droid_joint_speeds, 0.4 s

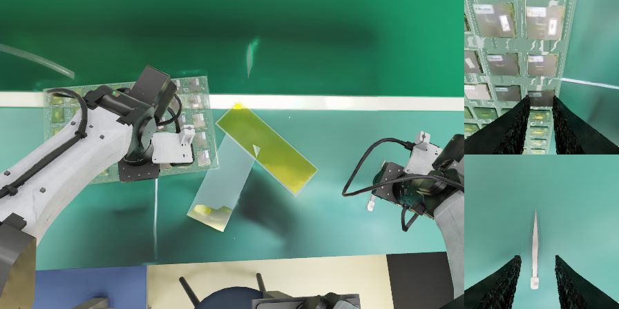R joints -38 87 47 -32 -4 -12, 249 -409 31, 27 -13 -95, -43 -90 0, 44. L joints -27 109 72 -53 0 55, 301 80 19, -1 0 -100, -99 -13 1, 30. Camera 131 -2 712, 26 -13 -96, -4 -99 12

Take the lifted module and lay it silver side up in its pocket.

[0.00, 0.00, 0.00, 0.00, 0.00, 0.00, 0.52, 0.00, 0.00, 0.00, 0.00, 0.00, 0.00, 0.75]
